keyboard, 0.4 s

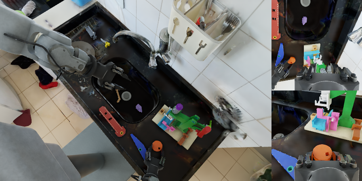R 112 903 14, 26 61 75, 95 0 -32, 54. L -39 600 245, 62 78 -3, 51 -38 77, 40. Camera 1080, 0 94 34, 100 0 0

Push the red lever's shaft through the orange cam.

R> d6 r26 s2 q1 l2 x41 L> d48 r5 s28 k9 e3 l5
